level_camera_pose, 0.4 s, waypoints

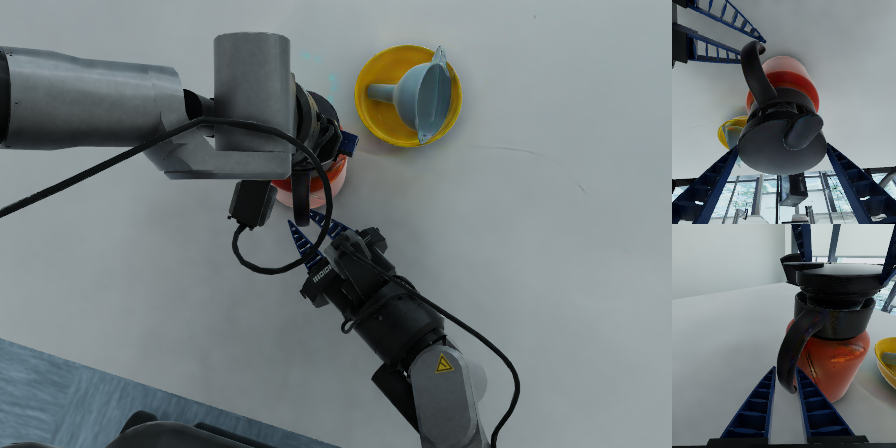R -43 1009 204, -63 29 72, 75 1 66, 22. L -45 908 297, 9 97 23, -93 0 36, 96. Camera 1104, 0 98 20, 100 0 0
R489752301437529572575501566022 L489727324509597523407500536096

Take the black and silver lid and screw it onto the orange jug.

R489752301437529572575501566000 L489730324509597522407500537085
